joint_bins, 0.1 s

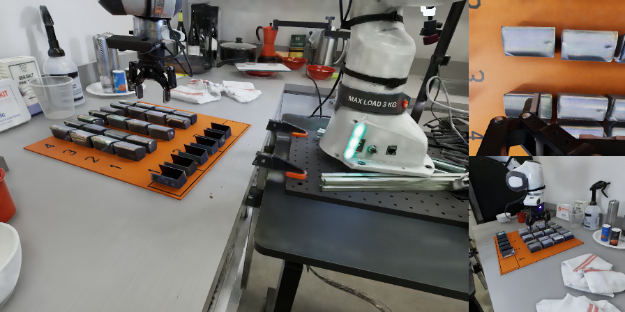R joints 40 40 -47 -121 52 137 49, 550 -63 85, -1 10 -99, 100 -5 -1, 88. Camera 94 594 350, 25 -83 -50, -95 -32 5

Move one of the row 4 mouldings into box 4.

129 132 127 133 125 128 133 255
